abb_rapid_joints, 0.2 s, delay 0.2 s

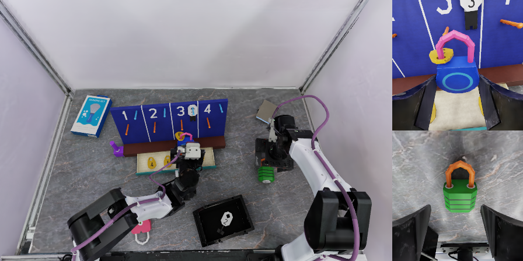R joints -2 102 74 -53 0 4, 323 -308 68, 15 2 -99, -11 -99 -3, 80. L joints -54 117 56 56 -55 1, 392 0 116, 100 2 -7, 2 -100 -8, 62. Camera 56 -23 877, 47 -2 -88, -2 -100 1
T_ROB_R: MoveAbsJ [-2.4,102.4,74.0,-53.1,-0.3,4.3], vmax, fine, tool0;
T_ROB_R: g_MoveTo 80.4;
T_ROB_L: MoveAbsJ [-53.9,117.3,55.6,55.8,-54.6,0.5], vmax, fine, tool0;
T_ROB_L: g_MoveTo 62.1;

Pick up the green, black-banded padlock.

T_ROB_R: MoveAbsJ [-2.3,102.2,74.1,-57.1,1.2,3.4], vmax, fine, tool0;
T_ROB_R: g_MoveTo 80.0;
T_ROB_L: MoveAbsJ [-53.6,118.3,56.0,60.3,-58.0,1.0], vmax, fine, tool0;
T_ROB_L: g_MoveTo 21.0;
